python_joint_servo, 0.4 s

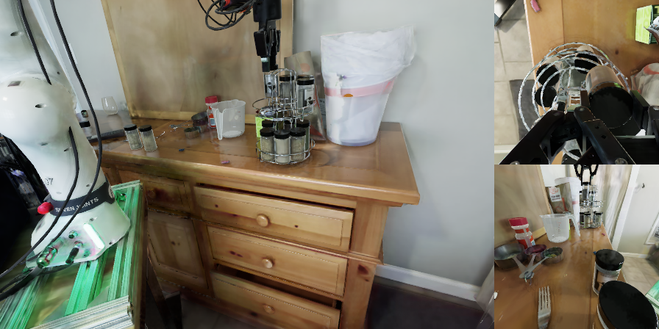R joints 9 -3 3 -112 0 109 57, 534 105 266, 1 0 -100, 70 71 0, 44. Camera 227 -597 354, 26 85 -46, 94 -33 -9
arm.servo_j([0.151, -0.044, 0.045, -1.962, -0.004, 1.904, 0.990])
arm.gripper.move(0.044)

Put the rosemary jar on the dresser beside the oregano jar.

arm.servo_j([0.175, -0.095, 0.045, -1.862, 0.001, 1.751, 1.011])
arm.gripper.move(0.004)
